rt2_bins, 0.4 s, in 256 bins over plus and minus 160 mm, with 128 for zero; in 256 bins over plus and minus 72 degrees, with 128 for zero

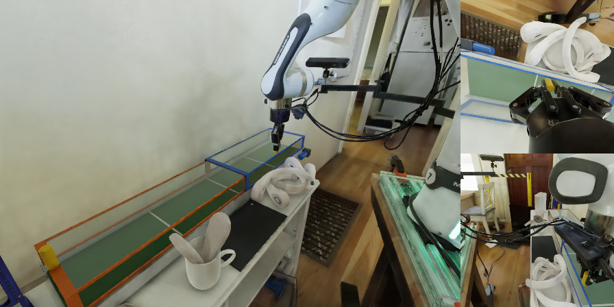R 452 -322 143, 0 0 -100, 4 100 0, 23. Camera 318 571 514, 33 -85 -42, -93 -36 0

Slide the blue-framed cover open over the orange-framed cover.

0 155 214 128 128 128 128 255
